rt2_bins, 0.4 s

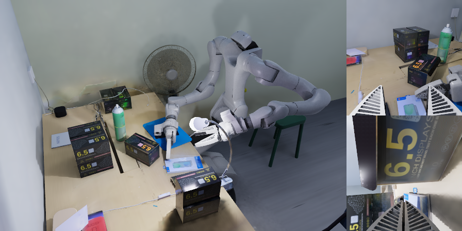R 494 212 39, 38 87 -31, -12 -28 -95, 0. L 375 316 213, 85 -33 -41, -37 -93 0, 75. Camera 841 1251 1062, -28 -78 -56, -94 34 0

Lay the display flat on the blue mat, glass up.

0 129 128 128 128 128 128 255 128 128 128 128 128 128 94
